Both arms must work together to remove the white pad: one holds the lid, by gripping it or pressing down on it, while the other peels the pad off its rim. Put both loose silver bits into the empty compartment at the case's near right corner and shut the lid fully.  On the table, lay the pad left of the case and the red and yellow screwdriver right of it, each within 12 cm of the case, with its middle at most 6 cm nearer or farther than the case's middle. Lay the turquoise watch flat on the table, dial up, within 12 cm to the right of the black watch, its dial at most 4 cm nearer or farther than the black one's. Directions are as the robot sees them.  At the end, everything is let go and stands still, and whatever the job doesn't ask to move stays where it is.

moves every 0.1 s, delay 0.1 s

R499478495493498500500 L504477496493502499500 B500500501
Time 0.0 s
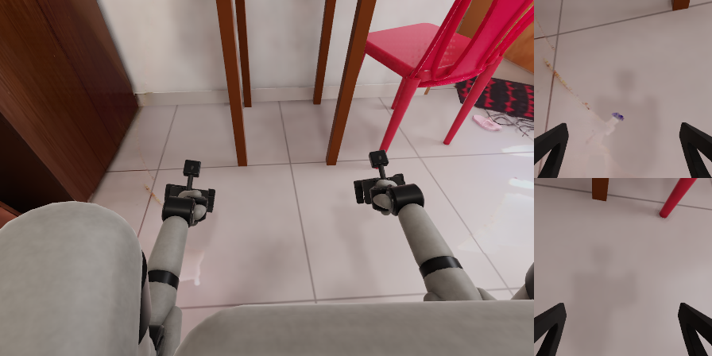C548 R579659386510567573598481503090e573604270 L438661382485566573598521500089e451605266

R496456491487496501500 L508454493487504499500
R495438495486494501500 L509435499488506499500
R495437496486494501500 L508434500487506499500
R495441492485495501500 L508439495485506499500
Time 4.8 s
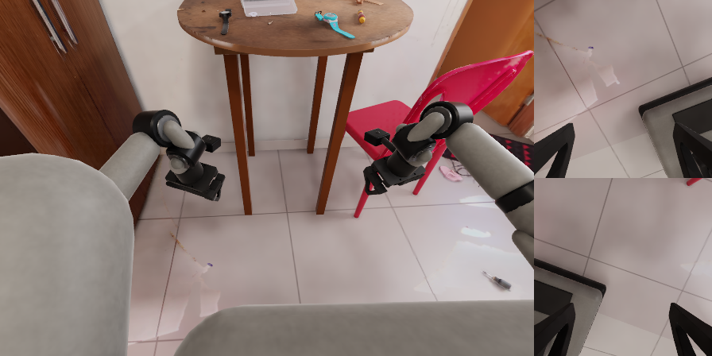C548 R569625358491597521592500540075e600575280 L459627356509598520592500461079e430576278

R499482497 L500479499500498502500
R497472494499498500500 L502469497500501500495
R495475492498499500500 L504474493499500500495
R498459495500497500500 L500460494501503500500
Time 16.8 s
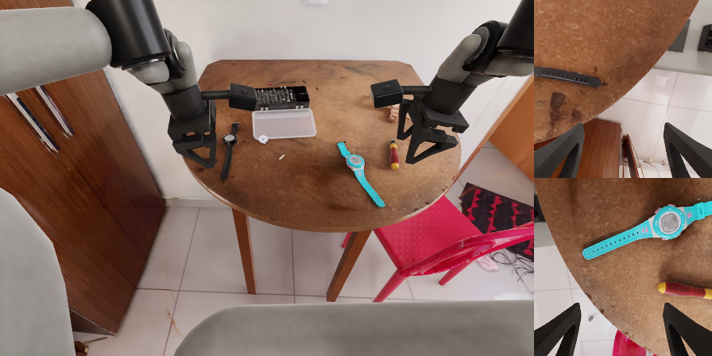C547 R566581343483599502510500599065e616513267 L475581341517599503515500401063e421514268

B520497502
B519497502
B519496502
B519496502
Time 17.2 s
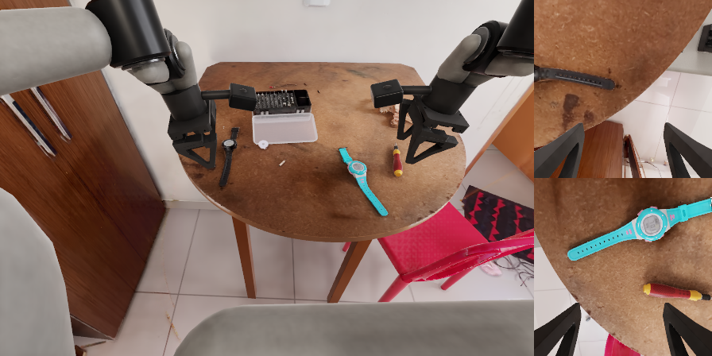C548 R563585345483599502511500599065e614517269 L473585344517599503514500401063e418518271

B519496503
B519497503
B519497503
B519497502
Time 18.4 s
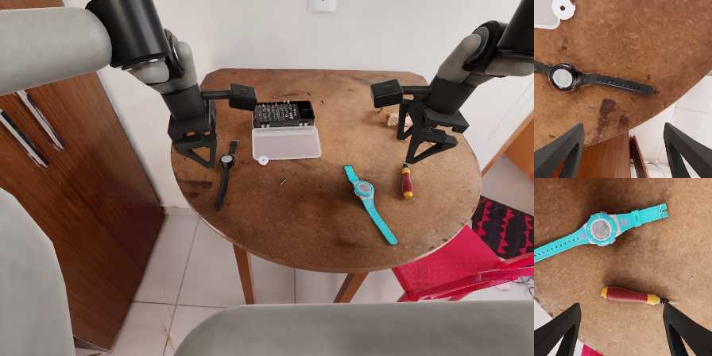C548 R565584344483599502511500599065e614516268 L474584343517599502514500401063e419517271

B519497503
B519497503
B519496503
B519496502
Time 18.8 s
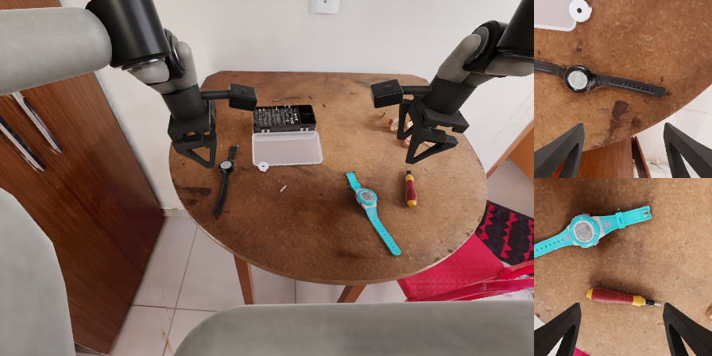C547 R563584347483599502509500600065e614516271 L472584344517599503516500401063e418517271

B519496502
B519497502
B519497503
B519497503
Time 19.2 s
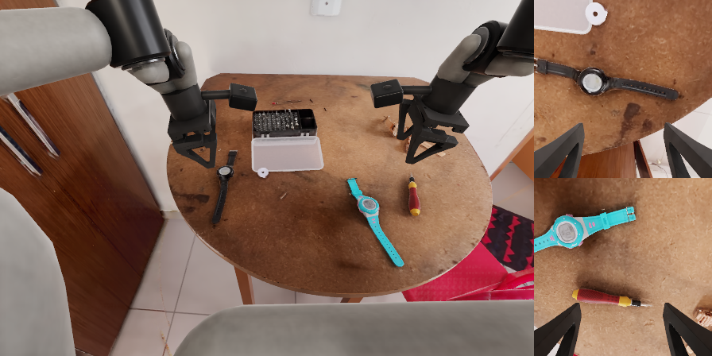C547 R559586345483599502511500599065e609518269 L469586344517599502514500401063e414519272

B519497503
B519497502
B519497502
B519497502
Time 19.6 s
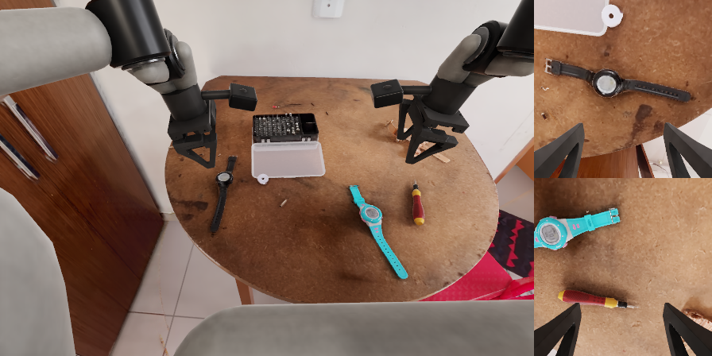C547 R563583343483599502511500599065e613515266 L472583341517599502514500401063e418516269

B520497503
B520497503
B520497502
B519497502
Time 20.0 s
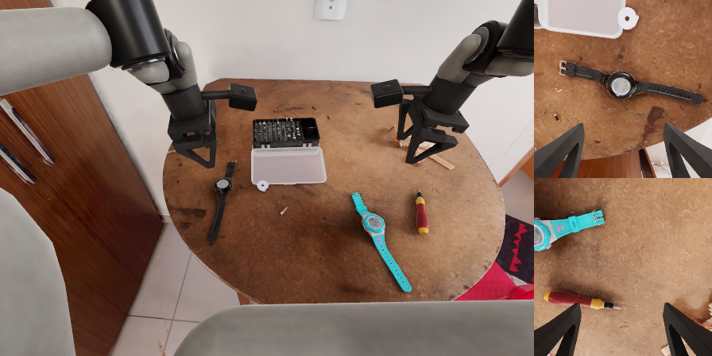C547 R563584346483599502510500600065e614516270 L472584343517599503515500401063e419517271

B519497502
B519497503
B519497503
B519497503
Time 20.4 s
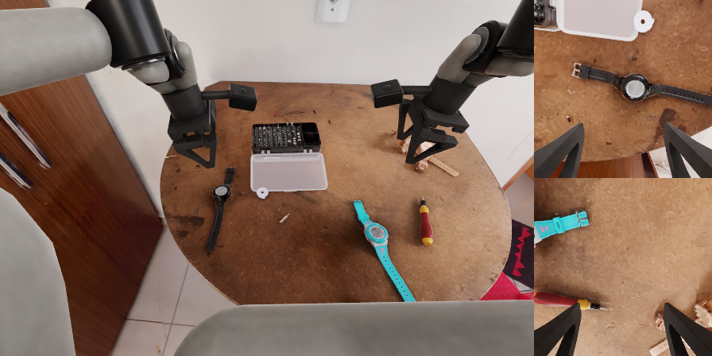C547 R563584346483599502511500599065e613516270 L472584344517599503514500401063e418517272

B519497502
B519497502
B519497502
B519497502
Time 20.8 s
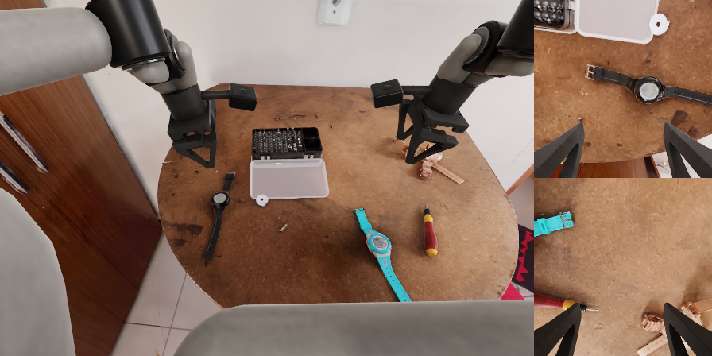C547 R568583347483599502510500599065e618515271 L477583345517599503515500401063e423516273

B514498502
B510499501
B505499501
hold
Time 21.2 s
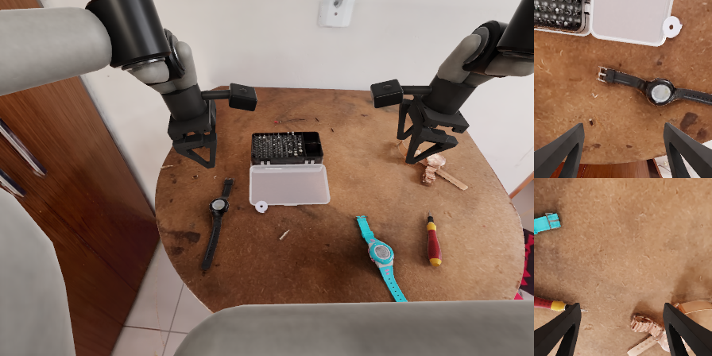C548 R565582343483599502511500599065e615515266 L474582341517599502514500401063e420515269

hold
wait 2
R486502494500494499495 L488504507499499501495
R473505487501487498495 L476508514499499503495
R476504488500489499493 L480507511499499503491
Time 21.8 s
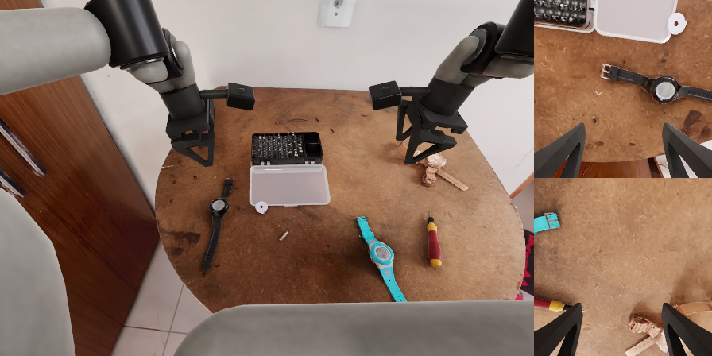C547 R559585343484599502506499600061e611517268 L468585344515599503515501401060e416518270

R479503490500490499490 L482509508498499502490
R478503490501489498490 L477510512498498503490
R472504485500487498495 L471512515498497504490
R470504485500486498491 L473512514498498504490
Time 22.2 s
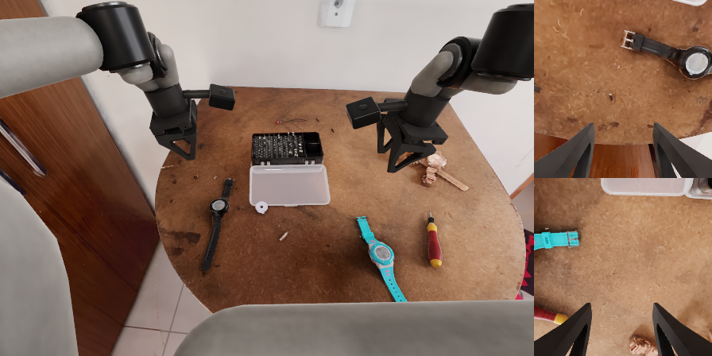C547 R550587338487599500491499600048e610518271 L458588350510599503518501402044e417519271

R472504487501486498495 L473512515498499503490
R472504486501487499500e491494509 L473512514498498503490
R471504485501487498491e489493511 L473512514498498503490
R470501490503486498490 L474512516499498504491
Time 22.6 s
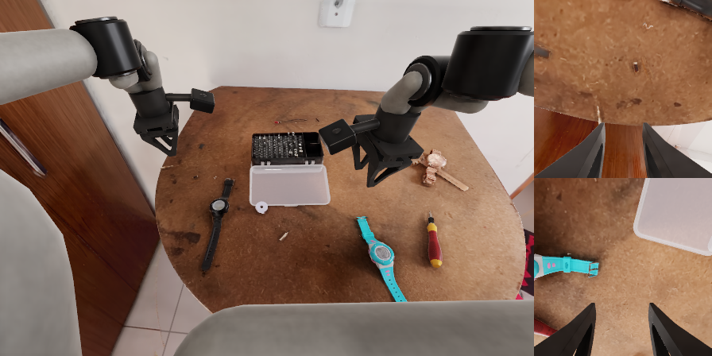C547 R540590331490599497473500596039e608518274 L446593356505600501521500402027e417521273

R472500493503487498495 L476511514499498503495
R471504486501487498493 L485513508498499502500
R468506483500485498495 L490515506
R473504486500488498500e485493514 L495513503
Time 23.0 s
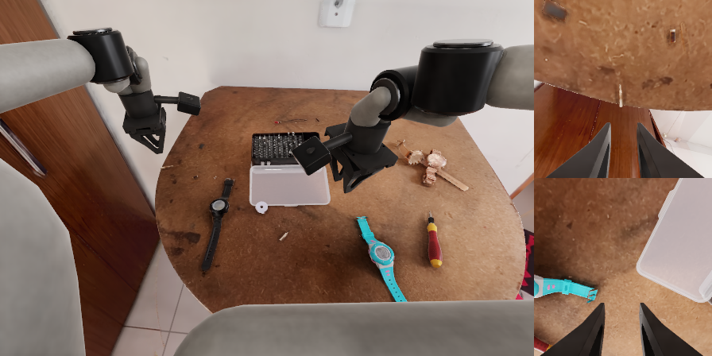C547 R529592327493600499457498590025e604518280 L437597361500600500524500403020e418524276

R473503486501487498496e483491514 L498512501
R470502489503486498500 L499510501
R472501491502487499500 L500509502
R474504488501488498500 L500505502
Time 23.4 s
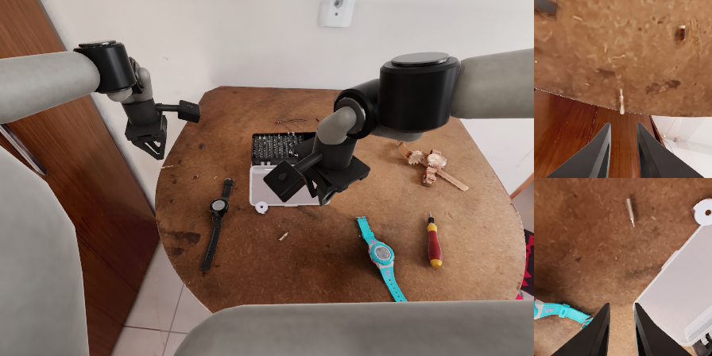C547 R518594321496600499441499581019e598518286 L436602361501600499524499403020e418526277

R477505489501488498500 L500501502
R477505488500489498500
R485503492500493498500e484492509
R489505495501494498500e486491507
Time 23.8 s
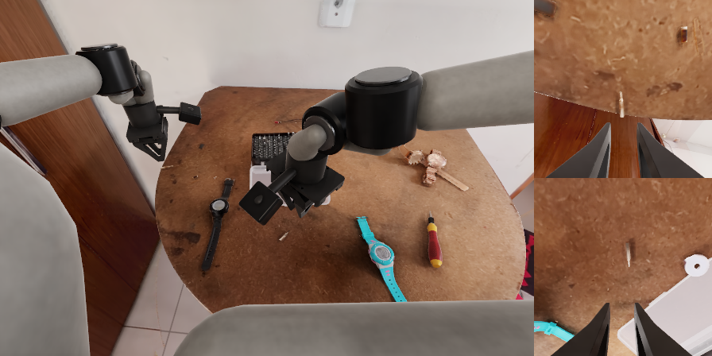C547 R510596317498600499430500571019e592519291 L436602361501600499524498403020e418527278

R490506498502495500500
R490507498501495500500
R493507498501496500500
R494506498500497500500
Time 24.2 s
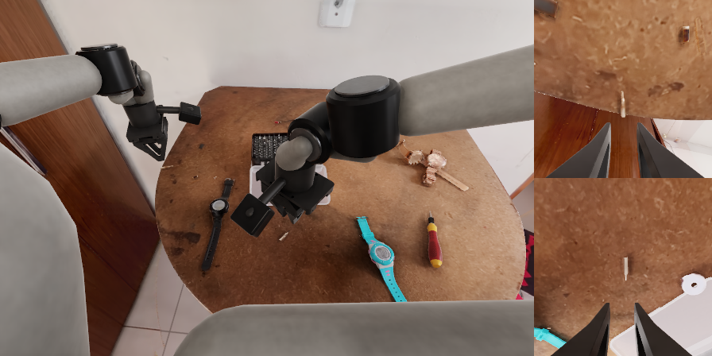C547 R506598315500600500425500566019e588517294 L436602361501600499523499403020e418527278

R496506499
R498507500e495498502
R499509499e495497502
R499506500
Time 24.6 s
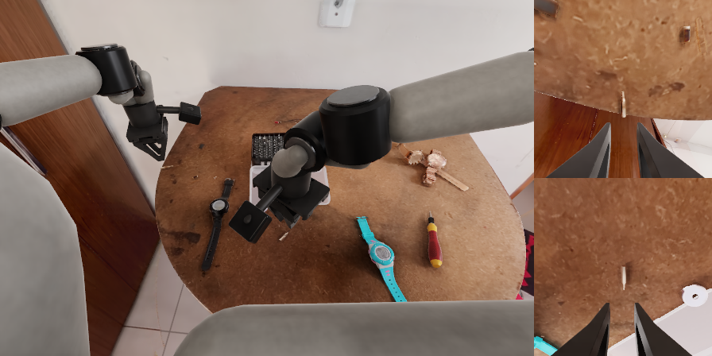C547 R506601315500600499424501566019e586518295 L436603361501600499523499403020e418527278

R497501501
hold
hold
hold
hold
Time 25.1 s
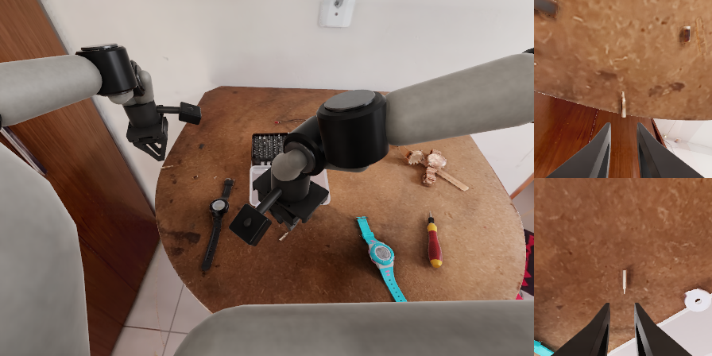C547 R506602315500600499424500565019e586518295 L436603361501600499523499403020e418527278

hold
hold
hold
R500511501500500500496 L500510500500498501495
R500522501 L500521499500497501495
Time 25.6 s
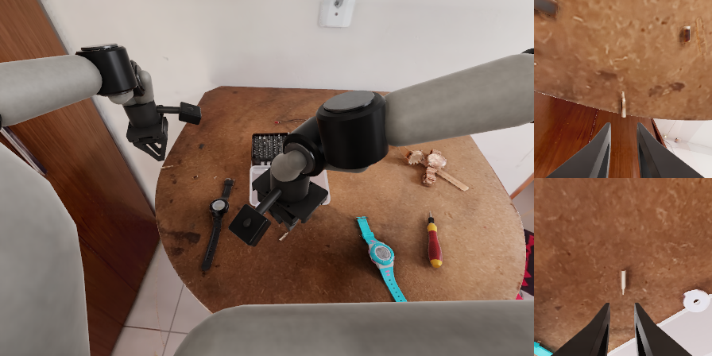C547 R505603315500600500424500565018e585518295 L436603361500600500524500403019e418528278

R500523499 L501523497
R499518499 L500519496
R498510501 L499511499
R500508500 L499508499
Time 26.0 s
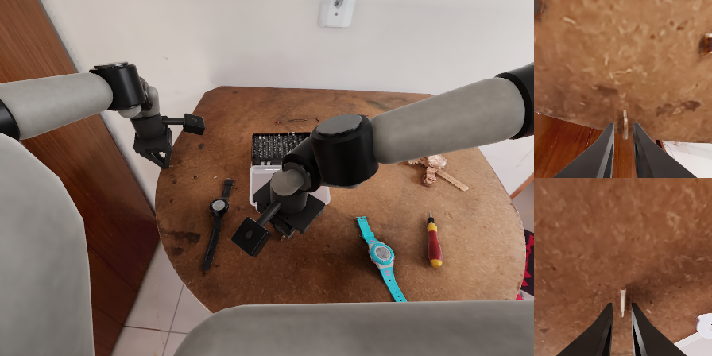C547 R505611315500600499424500565015e584522297 L436610361500600500525500403015e418531279

R500503500501500500495 L500504499500499500495
R500501501501500500495 L500501499499499500495
R501502500500501500494 L500501498499499500494
R502501499499501500495 L500502497499500500495
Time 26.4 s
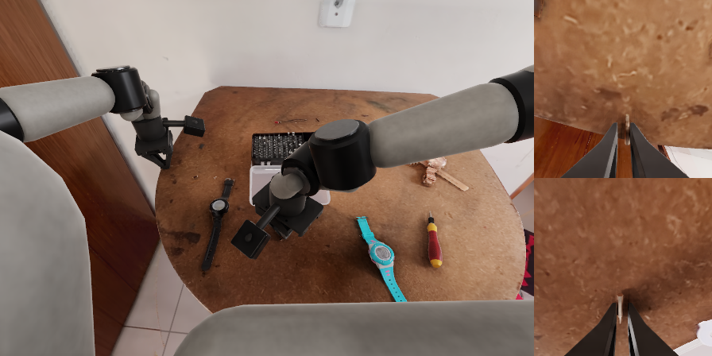C547 R505612315499600500423499564007e583523298 L436611362500600501526501403008e418532280

R502501499 L500501497499500500495
R501501499 L500501496
R501501499 L501501497
L500501497
R502484500 L500488497499500500505
R502466501 L500475498
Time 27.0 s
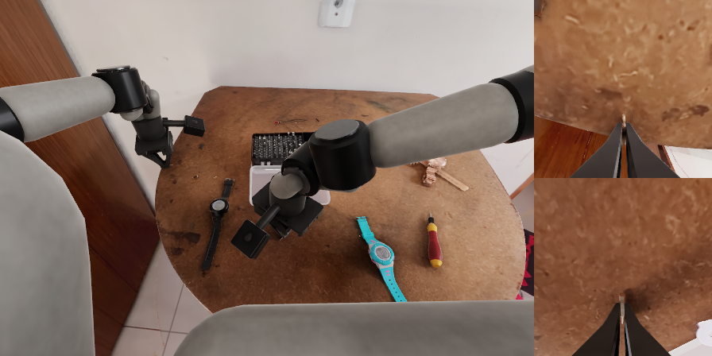C547 R505611315499600499424500565003e584522297 L436611361500600500526500403003e418531279

R506463516 L500466500
R509472529 L500460505
R515481531500500499500 L501462504
R516486530 L500475502
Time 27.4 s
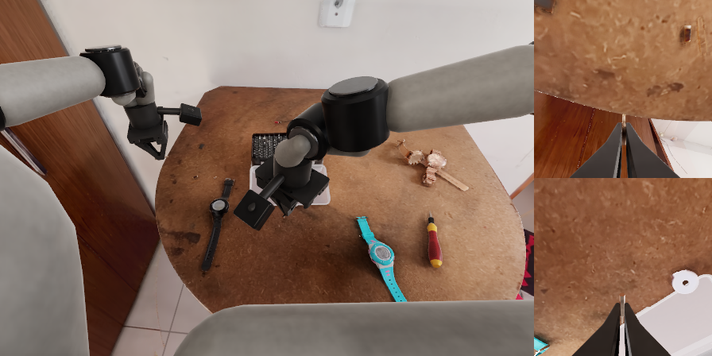C547 R508600323499600499423500564003e587517294 L436600361499600498526498403003e418527278

R514487533 L500487502
R516491534 L501494501
R510493523 L502495501
R510494522 L502495501
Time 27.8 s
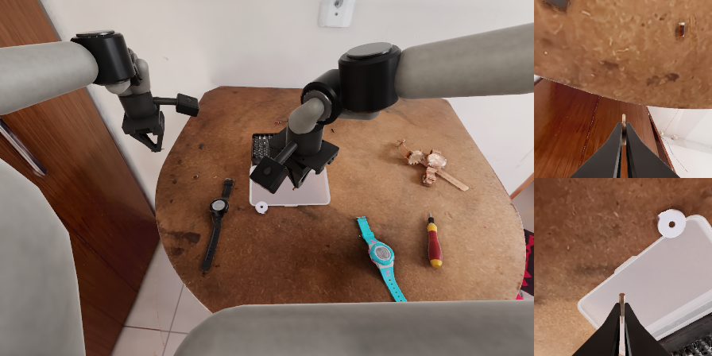C547 R512597335499600500423499564003e588517293 L436598361499600499526499403003e418525277

R511493526500498499505 L501496501
R515490536 L500497501
R509493522
R507494520
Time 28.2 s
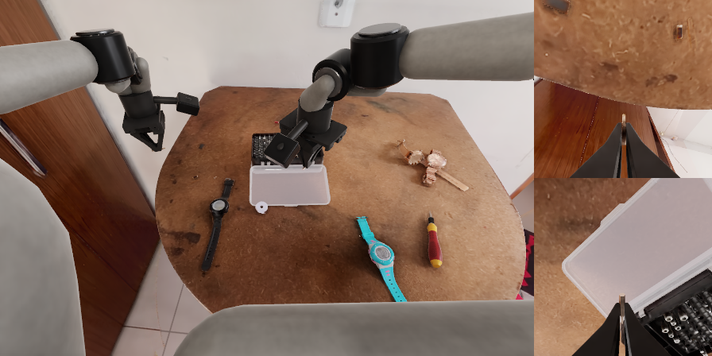C547 R517594346500600501424499564003e588518294 L436597361500600499526499403003e418525277

R508494523
R511492529500499500500
R509494522
R505497515
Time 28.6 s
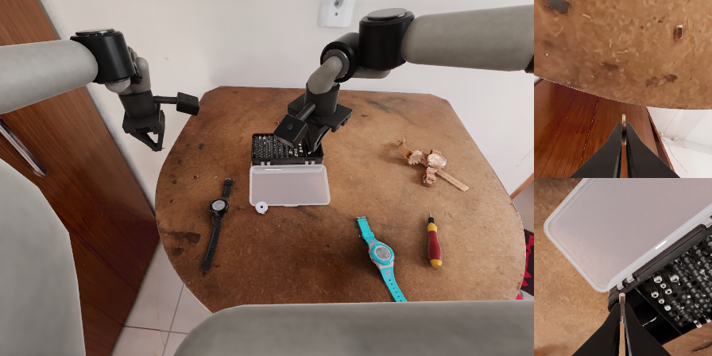C547 R521593356500600501423500564003e587519296 L436597361500600499526499403003e418525277

R504499512
R503499511
R502499509
R502498507
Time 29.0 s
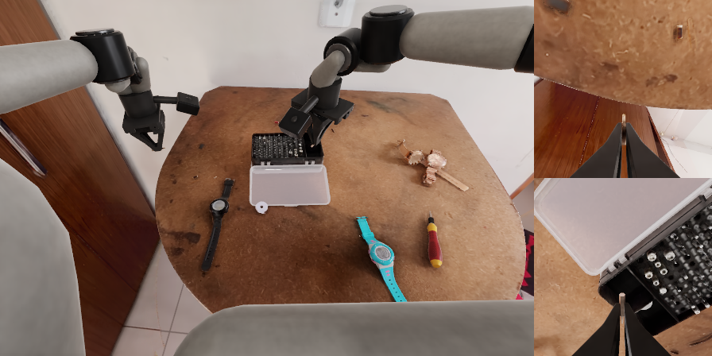C547 R523593361500600500423500563003e586521297 L436597361500600499526499403003e418525277

R501501503
R500503501
R499505500e496497501
R499504501e496496501
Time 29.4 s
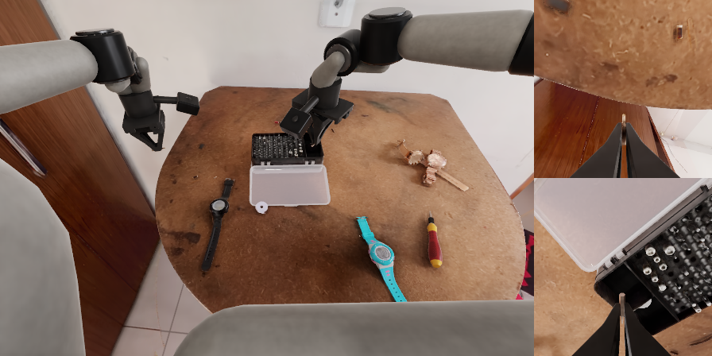C547 R523595362500600500423500563003e586522298 L436597361500600499526499403003e418525277

hold
R496495501
R497495501
R498495501
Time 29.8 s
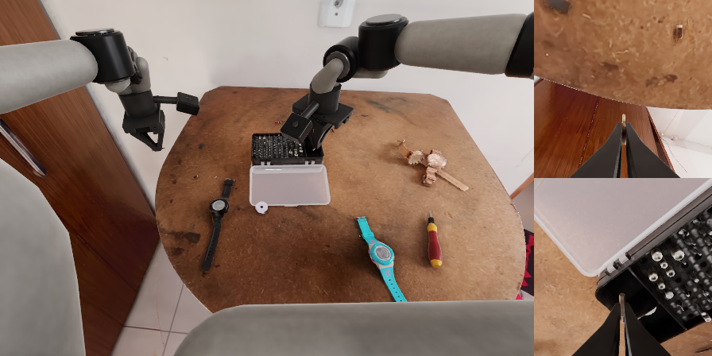C547 R524597362501600499423501563003e585522298 L436597361500600499526499403003e418525277

R498496501
R498496501
R498496501
R499497501
R499498501
hold
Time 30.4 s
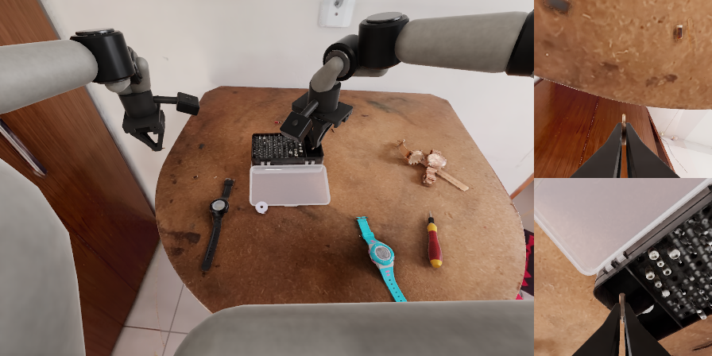C547 R523596362500600500422501563003e585522298 L436597361500600499526499403003e418525277

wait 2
R499506501
R498514501
R498517500
R500518498
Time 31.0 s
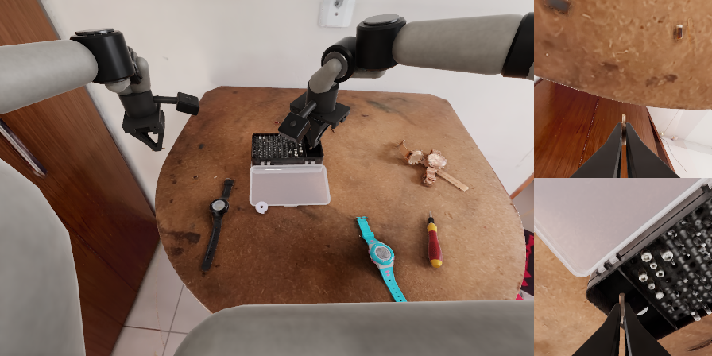C547 R522598363499600501422499563003e584522299 L436597361500600499526499403003e418525277

R502512498499500499514
R502506499499500499509
R502503500
R501503499
